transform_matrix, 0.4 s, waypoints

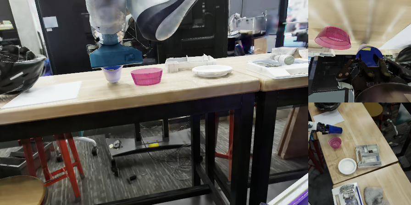R 618 329 96, 78 -25 -57, 31 95 1, 50. Camera -78 578 173, 82 -48 -32, -53 -85 -8
matrix: -0.541 0.309 0.782 0.618 0.181 0.951 -0.251 0.329 -0.821 0.006 -0.570 0.096; gripper: 0.050

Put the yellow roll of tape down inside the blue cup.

matrix: -0.544 0.300 0.784 0.609 0.175 0.954 -0.243 0.327 -0.821 0.005 -0.572 0.096; gripper: 0.051
